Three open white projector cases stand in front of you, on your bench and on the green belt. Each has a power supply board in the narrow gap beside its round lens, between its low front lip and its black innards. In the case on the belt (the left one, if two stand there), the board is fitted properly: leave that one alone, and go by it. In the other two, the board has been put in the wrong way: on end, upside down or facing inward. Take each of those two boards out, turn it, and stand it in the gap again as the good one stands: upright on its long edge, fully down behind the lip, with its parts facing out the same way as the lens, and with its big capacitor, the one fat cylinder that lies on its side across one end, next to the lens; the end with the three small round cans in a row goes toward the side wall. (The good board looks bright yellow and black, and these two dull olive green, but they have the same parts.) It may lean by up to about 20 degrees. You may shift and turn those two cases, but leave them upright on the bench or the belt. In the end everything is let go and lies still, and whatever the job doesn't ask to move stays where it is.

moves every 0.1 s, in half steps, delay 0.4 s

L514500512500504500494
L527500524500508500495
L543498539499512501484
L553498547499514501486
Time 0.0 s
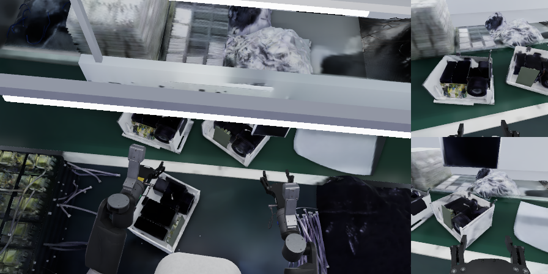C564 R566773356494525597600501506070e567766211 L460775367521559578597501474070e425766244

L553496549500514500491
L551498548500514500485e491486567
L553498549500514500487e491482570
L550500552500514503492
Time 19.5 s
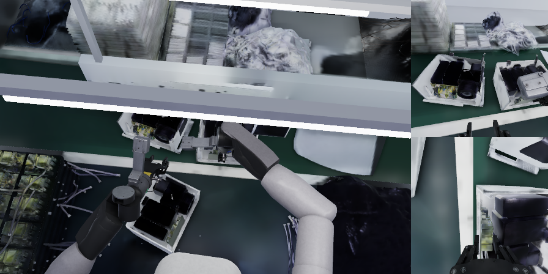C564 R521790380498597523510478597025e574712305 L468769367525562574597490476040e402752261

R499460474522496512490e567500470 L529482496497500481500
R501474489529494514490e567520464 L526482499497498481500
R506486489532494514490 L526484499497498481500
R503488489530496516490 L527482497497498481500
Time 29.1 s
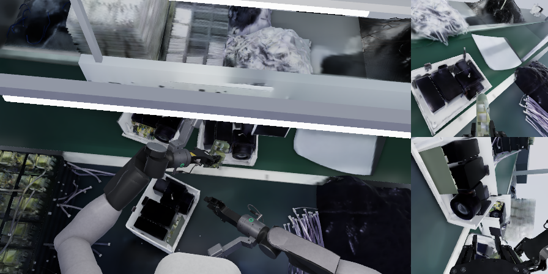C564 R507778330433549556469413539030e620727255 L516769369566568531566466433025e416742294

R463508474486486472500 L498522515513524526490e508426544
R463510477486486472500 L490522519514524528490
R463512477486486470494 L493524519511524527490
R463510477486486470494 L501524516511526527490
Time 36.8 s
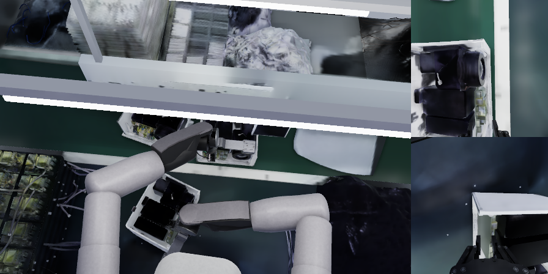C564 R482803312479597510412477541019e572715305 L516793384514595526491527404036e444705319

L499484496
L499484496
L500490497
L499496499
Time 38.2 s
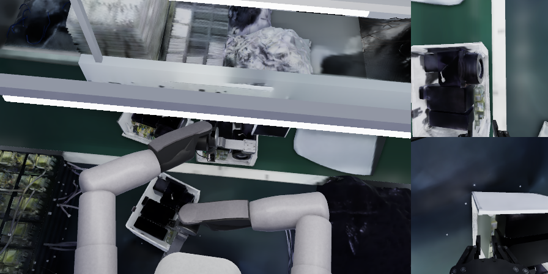C564 R482803313480597510412477542019e572714306 L516788381514596526491527404036e442702319

R496512501
R500500500
R500500500
R500500500
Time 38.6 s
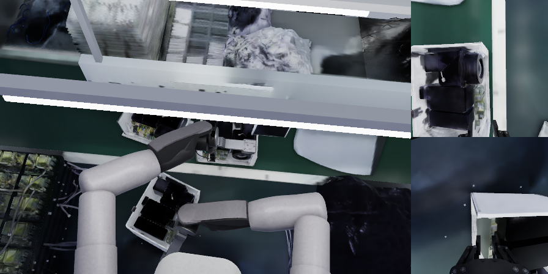C564 R481805313480597510412477542019e571715306 L516788381514595526491527404036e442702319

R501498499
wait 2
R506498500
R510496496
R514496495
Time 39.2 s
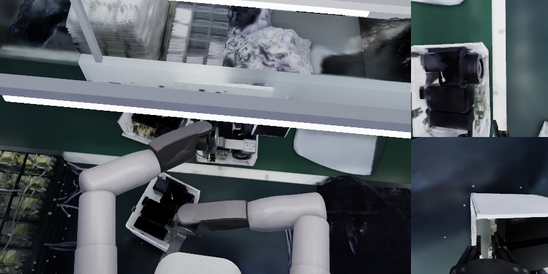C564 R481805313480597510412477541018e571715306 L516788381514595526492527404036e442702319

R516498494
R514498495
R509498498
R509500498501500501489
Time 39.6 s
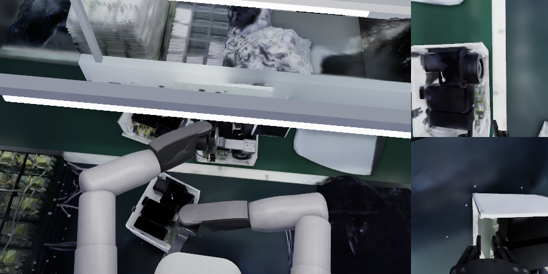C564 R482805312479597510412477541018e572715306 L516788381514595526492527404036e442702319

R513502496501500501489
R511502498500500500494
R504502499500500500494
R500504500
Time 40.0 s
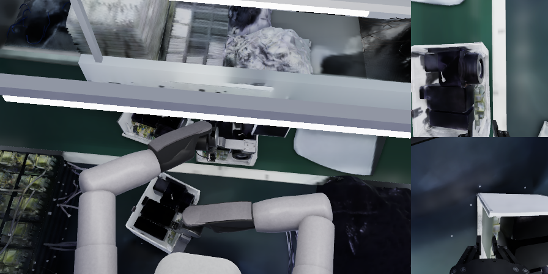C564 R484804311479597510412477541015e574714305 L516788381514595526492527404036e442702319

hold
hold
hold
hold
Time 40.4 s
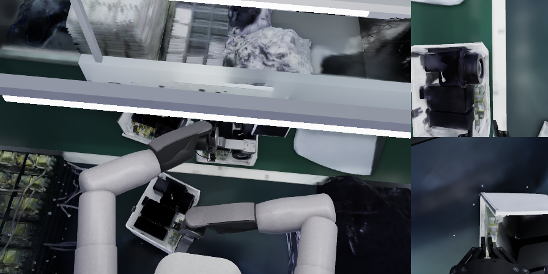C564 R485805311479597510412477542003e576714305 L516788381514595526492527404036e442702319

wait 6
R501492499
R501482499
R501456501
R500438503
R500416506
R498402504
R494404505504496502498
R491414505504490502498
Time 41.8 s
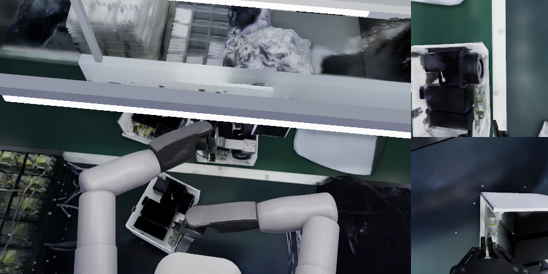C564 R486800310479597509412477542003e577711305 L516788381514595526492527404036e442702319

R489444502506486500498e491438505
R486470505506484500498e483442505
R494486503513448494498
R498494504522416491498
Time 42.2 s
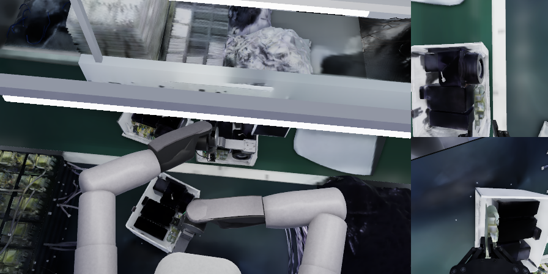C564 R486782310479597509411477540003e578703305 L516788381514595526492527404036e442702319

R503496506523408490498
R501496504522408488498
R500496506522408491498
R500498503522408491498
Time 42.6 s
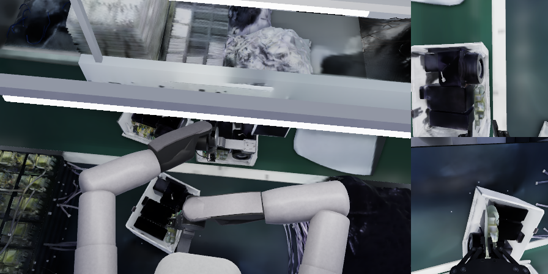C564 R484777310478597509405477519003e576694306 L516788381514595526492527404036e442702319

R503498503520410490498
R500496500520410490498
R497496500522410491498
R495498494519408491498
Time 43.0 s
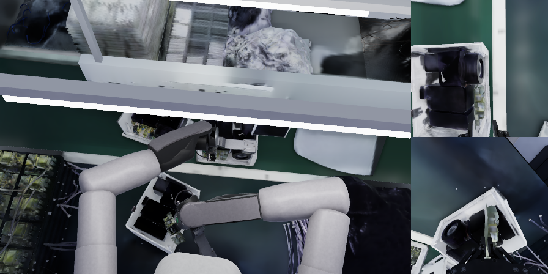C564 R484777310478597510421488440003e574688306 L516788381514595526492527404036e442702319

R495500491516408491498
R499500493519400488498
R509500498526384484498e452354479
R518498502532368479498e442340469
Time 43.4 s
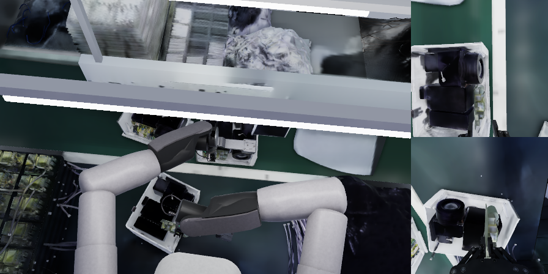C564 R484777312479597511477506403003e573688306 L516788381514595526492527404036e442702319

R532500506535362474498e440354460
R536500508535372474498e441380456
R522500510525428486498
R501500507513474499498
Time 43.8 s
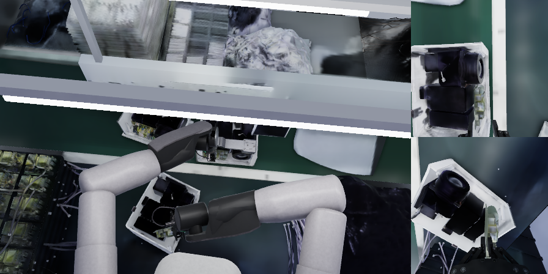C564 R480777310473596509530517406003e570682306 L516788381514595526492527404036e442702319

R490504498508486506498
R489504497508486506498e475472485
R493502495503492503498e475472485
hold
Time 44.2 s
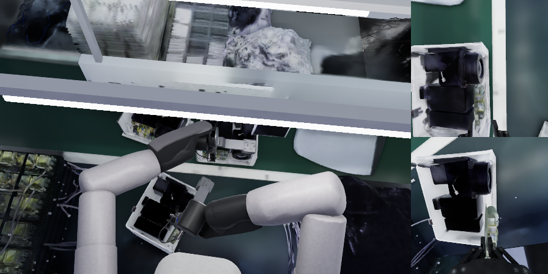C564 R483777311477597510584525452003e561663300 L516788381514595526492527404036e442702319

hold
hold
hold
R497516503
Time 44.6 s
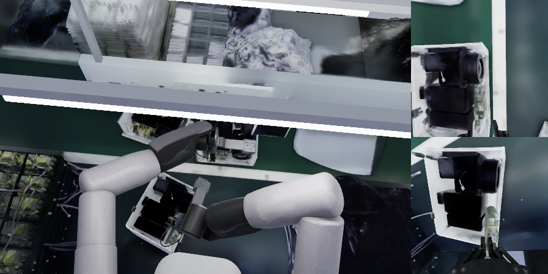C564 R482778310473596512586529459003e559660298 L516788381514595526492527404036e442702319

R496534504
R494556503
R494562503500498500498e467532517
R496552498e471526513
R499542499
R496536501
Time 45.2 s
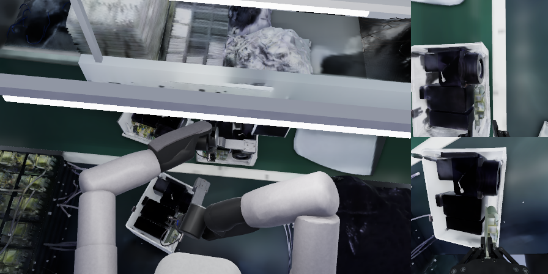C564 R481782311473595512586530459003e556662300 L516788381514595526492527404036e442702319

R497532500
R497526500
R497522500
R497514500
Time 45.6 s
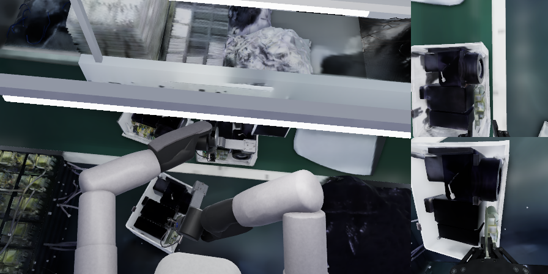C564 R480792312473595512587530460003e551668302 L516788381514595526492527404036e442702319

R499512499
R497514500
R497516500
R497516500
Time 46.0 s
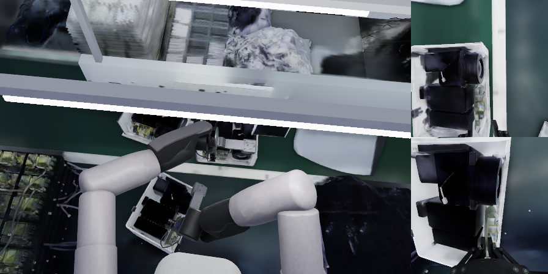C564 R480796312473596512587530460003e549671303 L516788381514595526492527404036e442702319

R499510499
R499506499
hold
hold
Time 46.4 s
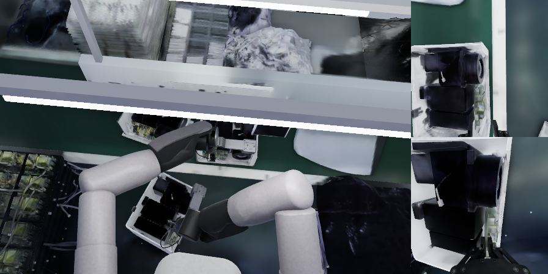C564 R479798313473596512587530460003e548673304 L516788381514595526492527404036e442702319

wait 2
R499504499
R500508500
R501512499
R501512499
R499512499
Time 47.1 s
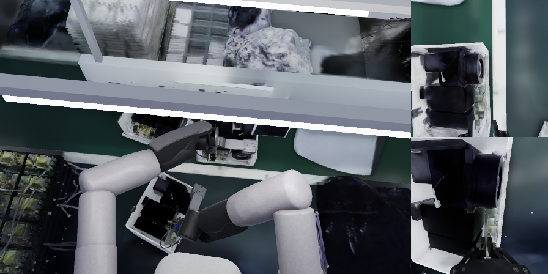C564 R479800312473596512587530460003e548675305 L516788381514595526492527404036e442702319

R500510500
R500510500
R500510500
R499510499e507514505
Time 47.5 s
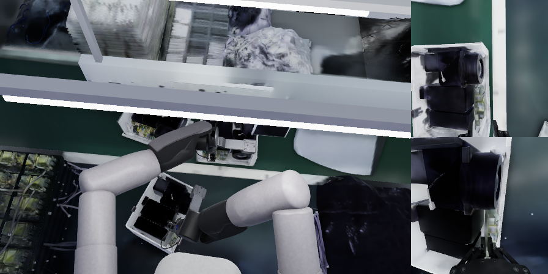C564 R479802312473596512587530460003e548676305 L516788381514595526492527404036e442702319

R500508500e507514505
R500500500
R500500500
hold
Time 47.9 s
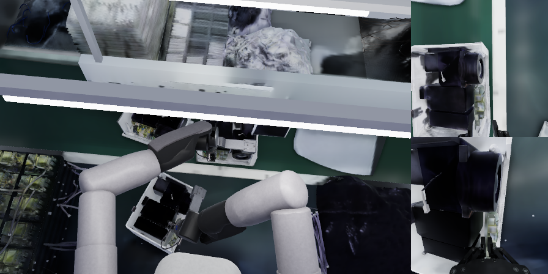C564 R479804312473595512587530460003e547677305 L516788381514595526492527404036e442702319

hold
hold
hold
R501500499500500500514
